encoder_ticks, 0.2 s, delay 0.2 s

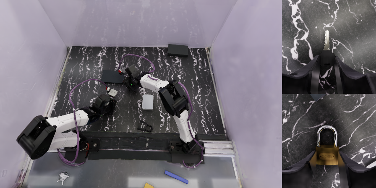R joints 40 126 92 -26 -4 -7, 381 32 17, 34 39 -86, 76 -65 0, 36. L joints -37 71 22 3 -10 -9, 237 153 19, 64 -29 -72, -41 -91 0, 25. Camera -130 -46 929, 46 1 -89, 2 -100 0
2508,3477,3097,1757,1998,1971,36,1623,2854,2293,2081,1940,1945,25

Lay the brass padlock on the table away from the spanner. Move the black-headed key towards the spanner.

2437,3372,3030,1711,1980,1951,0,1578,2942,2472,1993,1902,1902,0
